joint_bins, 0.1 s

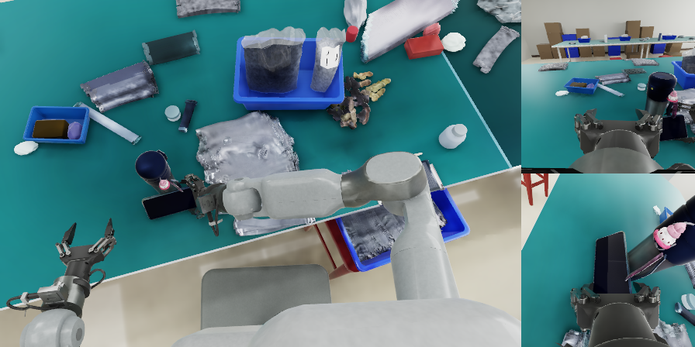R joints 8 79 -82 83 34 -24 -5, 451 242 27, 27 62 -74, 85 21 49, 89. L joints 126 -55 -68 -128 -49 12 -4, 338 439 190, 90 8 -42, 9 -100 0, 89. Camera 116 24 1035, 37 -2 -93, -5 -100 0

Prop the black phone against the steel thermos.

128 126 128 133 128 126 130 255 128 128 128 128 128 128 128 254
